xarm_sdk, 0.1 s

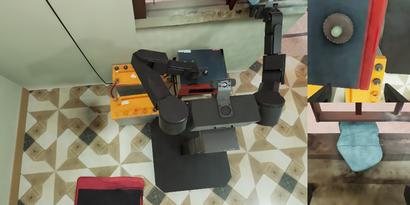R 647 -401 938, 89 0 -47, 0 -100 1, 99. L 317 17 676, 0 -1 -100, -100 -7 0, 56. Camera -165 293 1837, 29 -2 -96, -8 -100 0
right.set_servo_cartesian([646.9, -401.2, 937.6, 179.1, -62.3, 1.1])
right.set_gripper_position(841)
left.set_servo_cartesian([317.1, 17.2, 675.8, 179.8, -0.3, -86.0])
left.set_gripper_position(479)

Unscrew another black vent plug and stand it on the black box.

right.set_servo_cartesian([647.0, -401.0, 937.5, 179.1, -62.2, 1.1])
right.set_gripper_position(847)
left.set_servo_cartesian([302.1, 53.9, 675.1, 179.8, -0.3, -92.9])
left.set_gripper_position(492)
